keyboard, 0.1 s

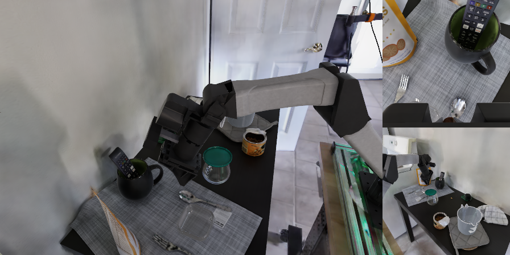R -34 445 396, -48 88 1, 4 1 100, 14. Camera 558, -2 57 82, 100 3 0

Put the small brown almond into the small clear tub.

> d2 f2 s12 e1 l1 x6
